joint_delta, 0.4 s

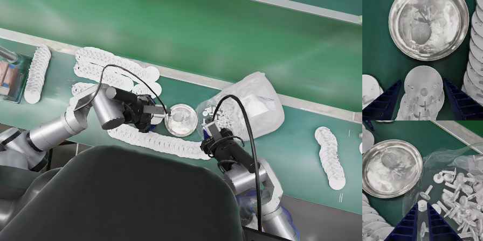R joints 11 -41 29 -125 -28 46 -100, 261 -122 26, 47 48 -74, 71 -70 0, 17. L joints -13 39 -36 -116 41 70 123, 268 87 15, 13 -42 -90, -98 -17 -7, 75. Camera 160 -41 859, 13 3 -99, 23 -97 0

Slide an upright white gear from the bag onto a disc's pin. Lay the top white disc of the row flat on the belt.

R498502500497502506501483 L502500498501498502497482
